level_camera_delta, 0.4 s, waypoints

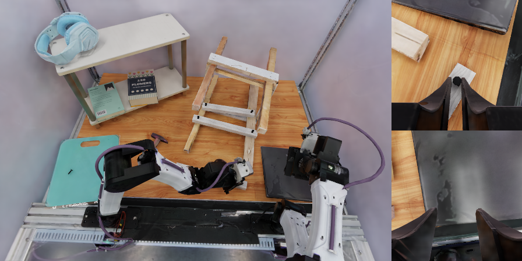R 380 718 323, 11 82 56, 98 0 -20, 52. L 198 797 311, 88 41 24, 26 1 -97, 9. Camera 846, 2 82 57, 100 -3 0

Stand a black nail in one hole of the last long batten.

R500500500500500500500 L503495500501500498491
